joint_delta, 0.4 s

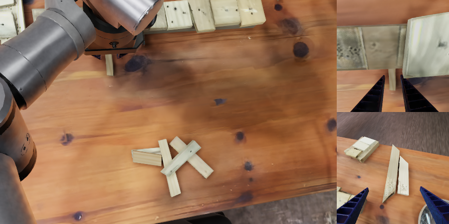R joints -22 -39 -9 -104 -46 68 -97, 533 -321 189, 76 21 -61, 27 -96 1, 103. L joints -71 32 -68 -63 73 77 45, 421 106 15, 0 0 -100, -5 -100 0, 33. Camera 186 162 844, 12 -18 -98, -15 -97 16

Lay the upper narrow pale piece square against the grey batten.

L492562506330502541434501
